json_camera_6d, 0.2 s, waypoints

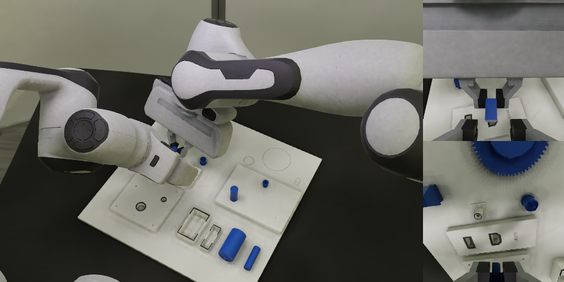R -71 16 1109, -31 84 45, 77 50 -39, 11. L -93 28 1075, 37 16 92, 77 50 -39, 29. Camera 955, 0 -61 -79
{"right": {"position": [-0.071, 0.016, 1.109], "rotation": [0.550, -0.228, 0.803, 0.775, 0.498, -0.390], "gripper": 0.011}, "left": {"position": [-0.093, 0.028, 1.075], "rotation": [0.519, -0.852, -0.065, 0.771, 0.500, -0.395], "gripper": 0.029}}

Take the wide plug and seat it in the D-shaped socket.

{"right": {"position": [-0.071, 0.016, 1.109], "rotation": [0.549, -0.228, 0.804, 0.775, 0.498, -0.388], "gripper": 0.000}, "left": {"position": [-0.088, 0.026, 1.090], "rotation": [0.520, -0.852, -0.063, 0.773, 0.500, -0.390], "gripper": 0.030}}
